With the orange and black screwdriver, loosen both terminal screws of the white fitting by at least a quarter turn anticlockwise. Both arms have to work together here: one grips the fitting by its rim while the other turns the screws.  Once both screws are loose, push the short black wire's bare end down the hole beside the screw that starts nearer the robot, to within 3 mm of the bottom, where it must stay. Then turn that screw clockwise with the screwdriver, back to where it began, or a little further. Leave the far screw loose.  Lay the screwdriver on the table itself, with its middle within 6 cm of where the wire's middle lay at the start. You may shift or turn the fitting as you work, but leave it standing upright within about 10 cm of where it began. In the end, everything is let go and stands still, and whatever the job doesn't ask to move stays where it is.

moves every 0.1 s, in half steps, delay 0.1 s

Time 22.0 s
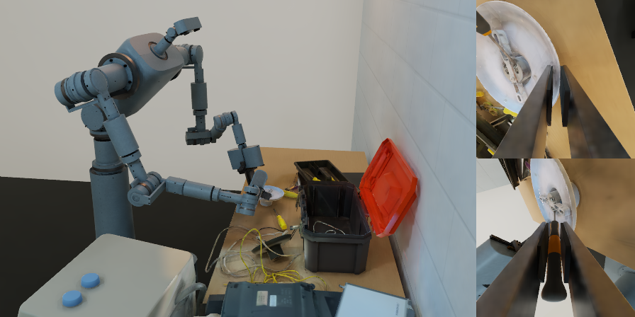C520 R519702696511542590463586464012e424669640 L517712722526594480427533560007e467680808

R502500506498496494490
R502502506497496492490
R501502504497496491490
R503502503498496490490
R503502503
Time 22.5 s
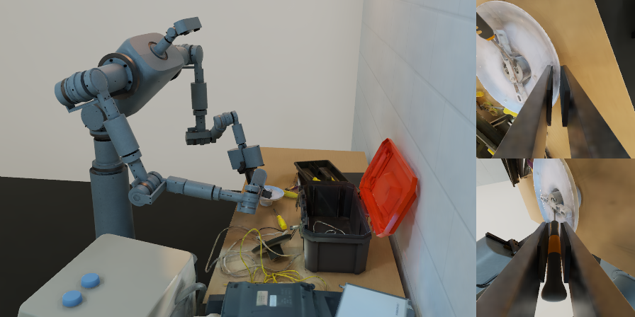C520 R520702697511543589470587462012e425669640 L517712722526594480427533560007e467680808

hold
R503500501
R504500500497500499490
R506502498
R504500499e503498486
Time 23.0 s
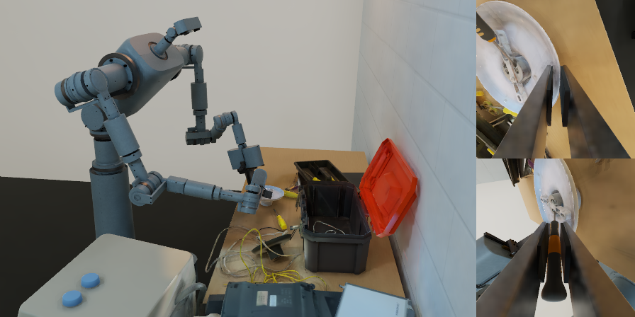C520 R520703697511544589472587461012e425669639 L517712722526594480427533560007e467680808

R504500500e501498487
hold
hold
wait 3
R502498499497496492490
R502498499495492487490
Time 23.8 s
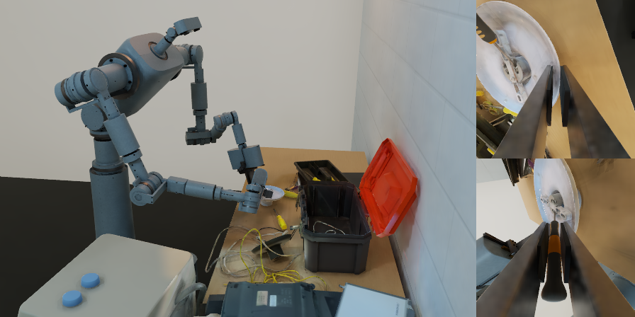C520 R521703697511544589473588460012e426668638 L517712722526594480427533560007e467680808

R500498500492490484490
R500500500491488480490
R500498500491488480490
R501498502489488481490
R501498502489488481490
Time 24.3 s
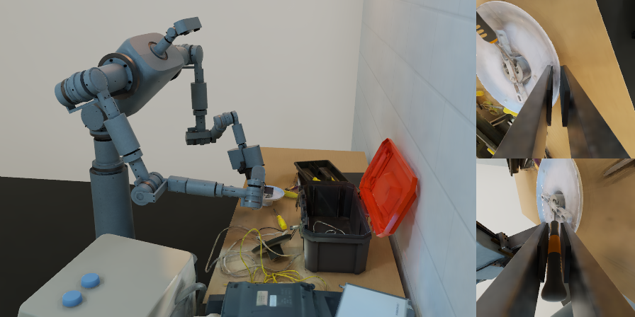C520 R521703697509550586492587451012e426668636 L517712722526594480427533560007e467680808

R500498500489488481490
R500498500489488481490
R498498501489488481490
R498498501491490482490
R500498500493492486490
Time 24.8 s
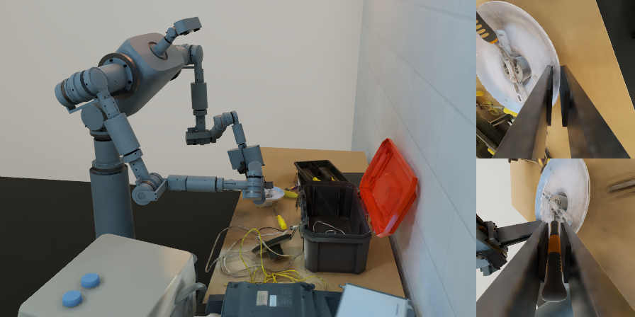C520 R521702697510556582513581443012e426668634 L517712722526594480427533560007e467680808

R500500500495496493490
hold
hold
hold
R500500500498496494490
R501500502494494489490
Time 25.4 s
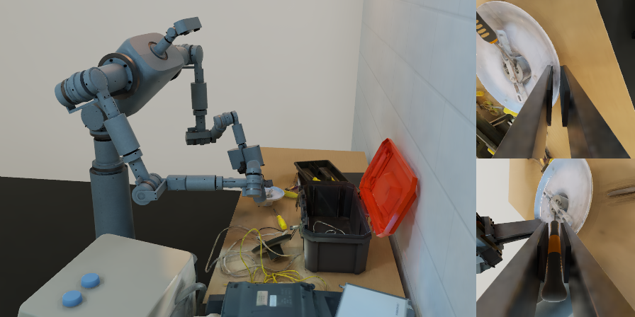C520 R521702697510558581519578441012e426668634 L517712722526594480427533560007e467680808

R501498502492490484490
R498498501489488481490
R498498501489488481490
R498498501488486479490
R499498503488486479490
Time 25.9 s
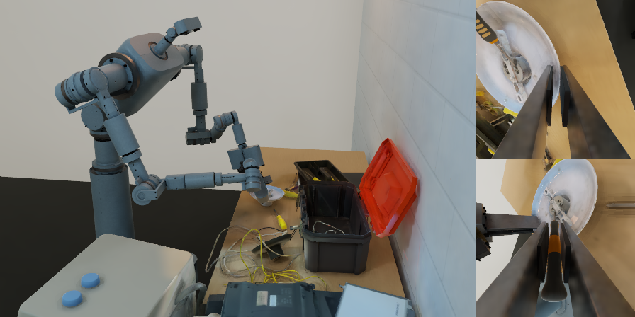C520 R521702697513564576538568437012e425668632 L517712722526594480427533560007e467680808

R501498502489486481490
R500498500489486481490
R498498501488486479490
R499498503488486479490
R499498503489488481490
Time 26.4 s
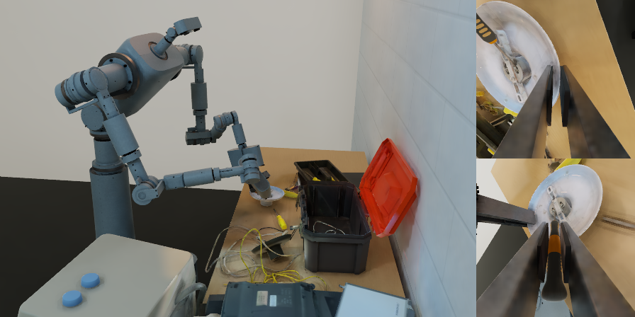C520 R521702698516569571558552437012e424668629 L517712722526594480427533560007e467680808

R498498501489486481490
R498498501488486479490
R500500500489488483490
R498500501491490488490
R500498500496496495490
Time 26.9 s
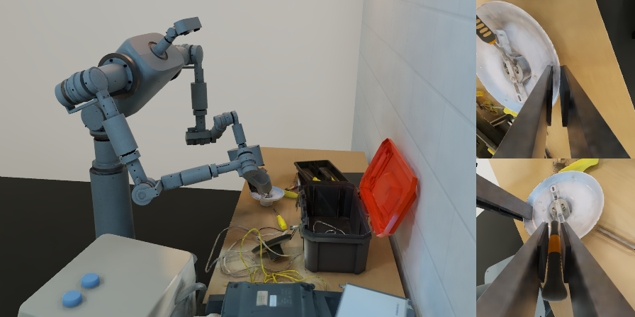C520 R520701698520573566573534440012e423669627 L517712722526594480427533560007e467680808

hold
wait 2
R496504501499498492490
R492506503496498484490
R492504503494494483490
R494500502491488480490
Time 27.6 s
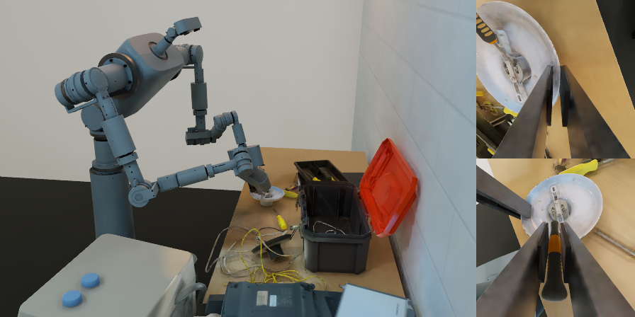C520 R520702698525573564577525441012e420670626 L517712722526594480427533560007e467680808

R496502501489488481490
R496502501489488481490
R496500501489488481490
R496500501489488481490
R496500501489488481490
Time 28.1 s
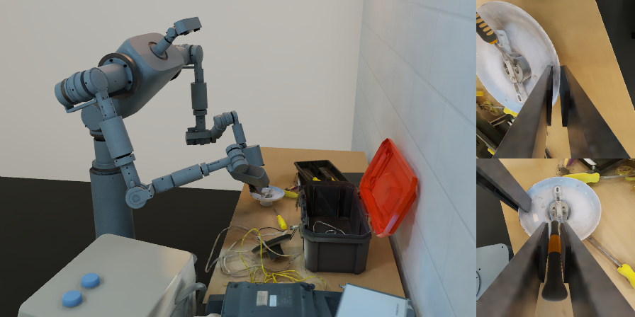C520 R519702698532574560586504449012e417671623 L517712722526594480427533560007e467680808

R496502501489488481490
R496502501489488481490
R496500501489488481490
R496500501489488481490
R496502501489488481490
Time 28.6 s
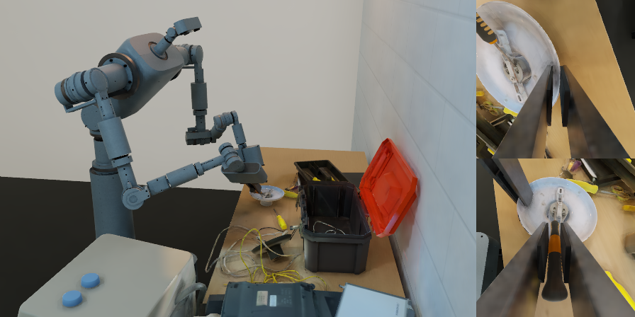C520 R519701699540573555590481461012e413672619 L517712722526594480427533560007e467680808

R496502501489488481490
R496502501489488481490
R496502501492488484490
R497502499493490488490
R497502499495496493490
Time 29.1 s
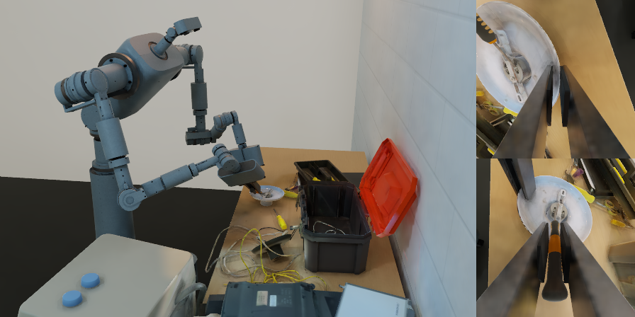C520 R519702699546571554589464472012e410672616 L517712722526594480427533560007e467680808

Re494504507
hold
hold
hold
hold
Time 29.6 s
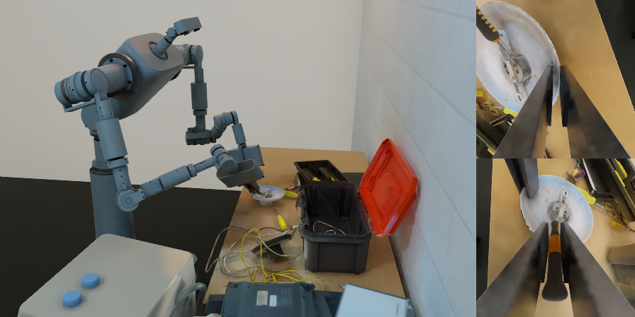C520 R518702699546571553589462473012e409672615 L517712722526594480427533560007e467680808

R499498498
R498496494
R494492489
R493488486
R502484482504498500490
R509480479508498504490
R566494476532488516490
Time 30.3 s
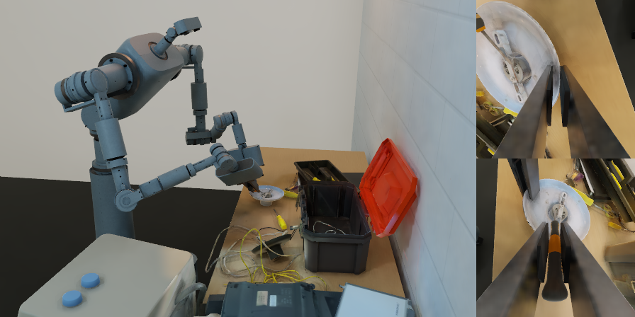C520 R517699697545570556589464474012e411671614 L517712722526594480427533560007e467680808

R619506475554478525490
R638514469556482526490
R588512489539490518490
R574510488526494514490
R565508497531488514490
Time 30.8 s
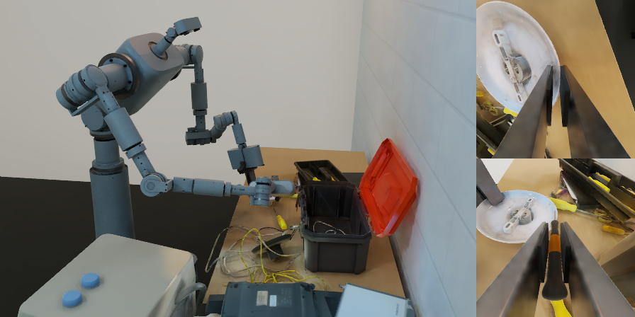C520 R541703689523550583597490479012e436657619 L517712722526594480427533560007e467680808

R551522507525496510490
R524518513512500504490
R506504515508496505490e546442521
R505502507503502501490e517484511
R505502502
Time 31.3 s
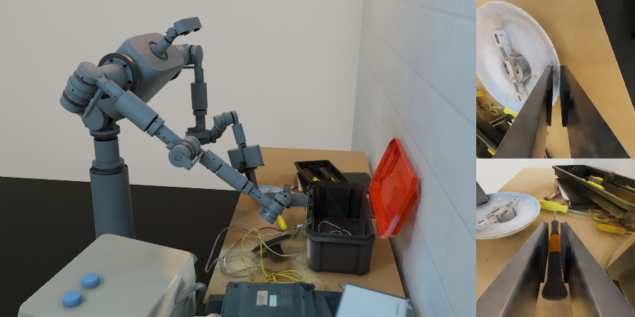C520 R550707689519540589598496481012e459633628 L517712722526594480427533560007e467680808

hold
hold
hold
hold
hold
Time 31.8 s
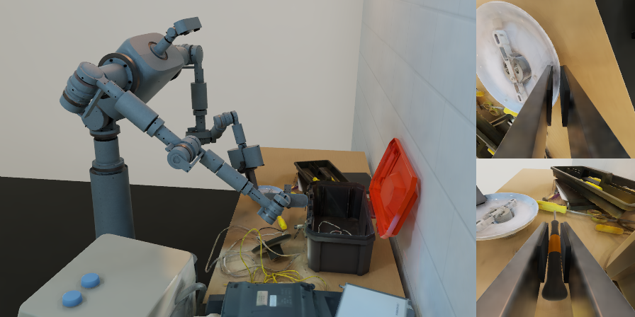C520 R550707689520540590598496480012e460632628 L517712722526594480427533560007e467680808

hold
R493496492
R486492486
R473486472
R466470455
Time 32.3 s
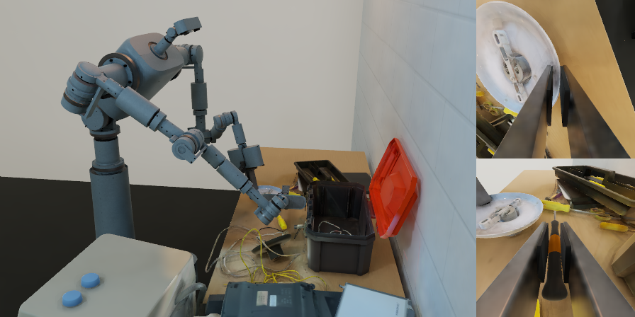C520 R547707687519540590598498480012e463624627 L517712722526594480427533560007e467680808

R457472458500502500490
R454476462500504500490
R417482471502522499490
R378492481504540500490
R356500491508546504490e500496739
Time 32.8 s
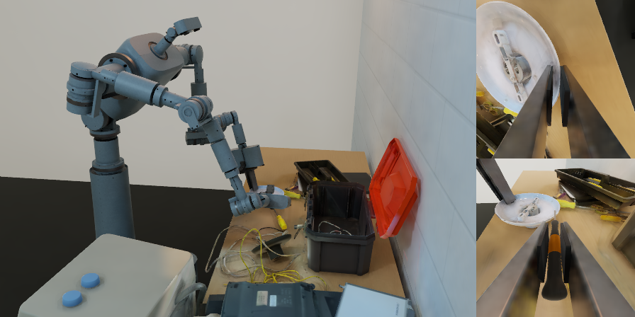C520 R531703678530538587595498468012e470598625 L517712722526594480427533560007e467680808

R355516487507544508490e481558737
R403512487501528504490e478550642
R465506502496506501490
R496500508
R496500508
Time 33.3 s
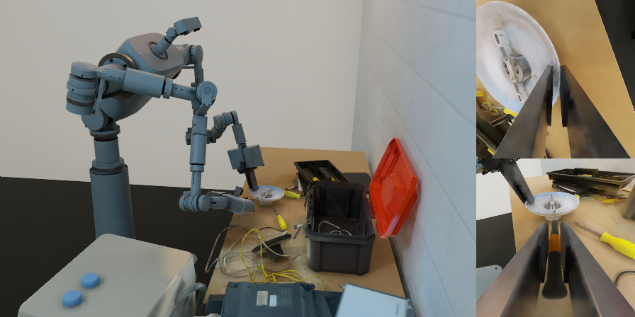C520 R510704676548536580585504447012e469600656 L517712722526594480427533560007e467680808

R496500506
R498500505
R498500505
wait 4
R496510501499496498490
R494522502499490498490
R489544504499484496490
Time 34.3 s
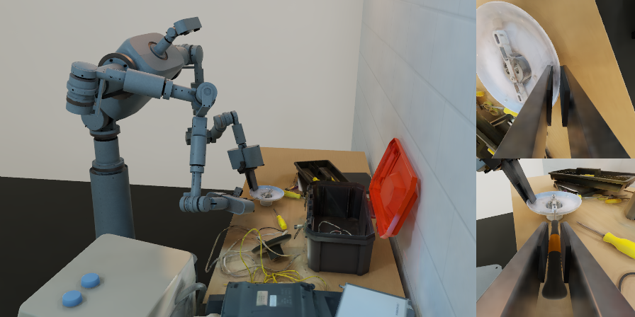C520 R509705677546536581586504449012e468603656 L517712722526594480427533560007e467680808

R485558506498480494490
R485560506497482497490
R487552505497486499490
R494532502499492498490
R498518501
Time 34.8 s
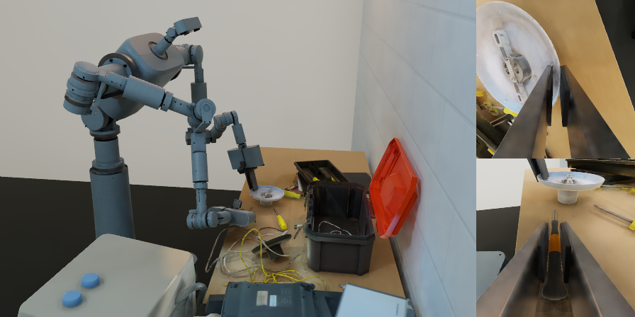C520 R506718679535536587593500462012e465615653 L517712722526594480427533560007e467680808

R500508500
hold
hold
hold
R499502498500500500514
R499502498500500500514
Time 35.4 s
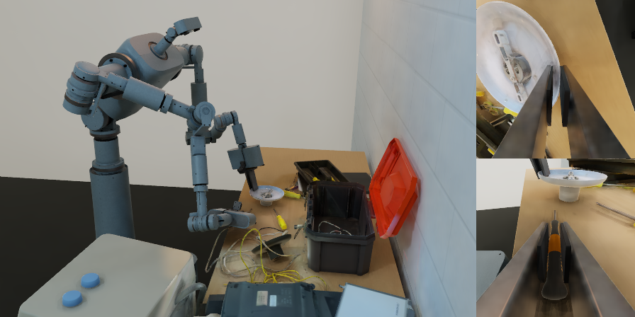C520 R506719679535535587593500463015e465617652 L517712722526594480427533560007e467680808

R499500498500502500507
hold
hold
hold
R500484500
R500470500
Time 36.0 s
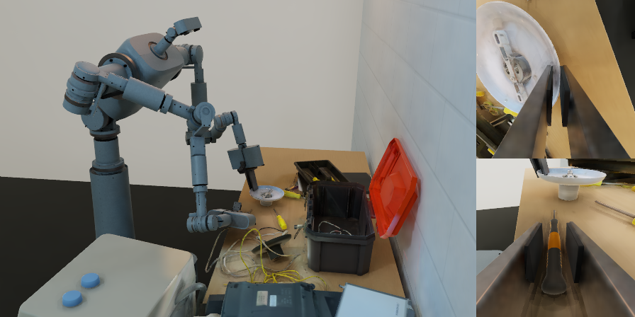C520 R506719678535535587593500462026e465616653 L517711722526594480427533560007e467680808

R504444499498500501500
R506422500
R528432490488496502494
R548452480478496504494
R574440469467494504492
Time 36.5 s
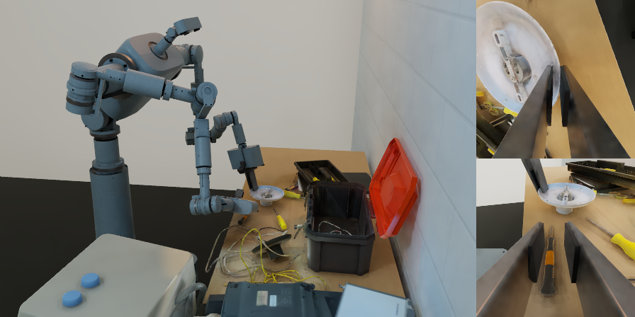C520 R509706675533543584593499464021e468600655 L517711722526594480427533560007e467680808

R590430461458490507493
R604418458455490506492
R604416458455490506494e489382498
R604418458455490506500e487408499
R603418456455488506500
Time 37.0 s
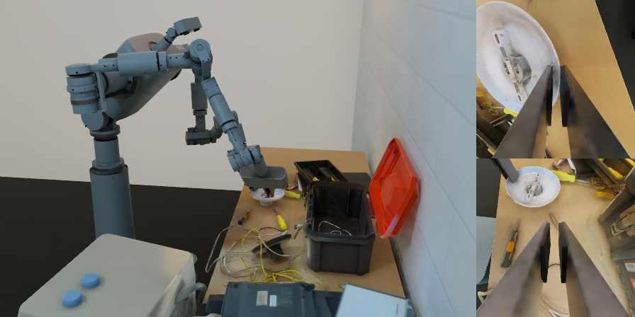C520 R533689665521575563596495474009e469570655 L517711722526594480427533560007e467680808

R592428460457490505491
R581438464462490506491e500490489
R580460479476492505500
R581484487487496500500
R567504492494498500500
